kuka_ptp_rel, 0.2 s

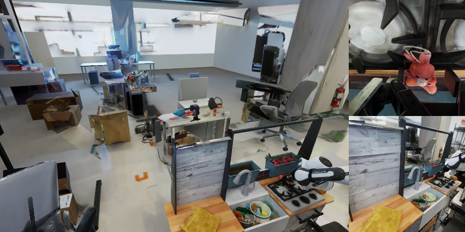R joints -53 85 30 -67 -33 168 -26, 712 -359 50, 49 1 -87, -4 100 -1, 60. Camera 4 646 972, 89 -21 -41, -23 -97 0

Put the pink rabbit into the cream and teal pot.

PTP_REL {A1 0.02, A2 -0.10, A3 -0.08, A4 -0.15, A5 -0.06, A6 0.13, A7 0.18}
GRIP(59.4)
